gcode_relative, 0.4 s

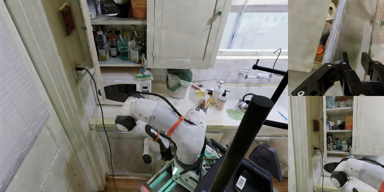R 245 -174 -263, 12 -79 -60, -74 34 -59, 29. Camera -235 494 940, 60 -51 -62, -65 -76 0

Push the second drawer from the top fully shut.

G91 G1 X1.8 Y-1.9 Z0.0 A0.0 B-0.4 C0.3 S29.6
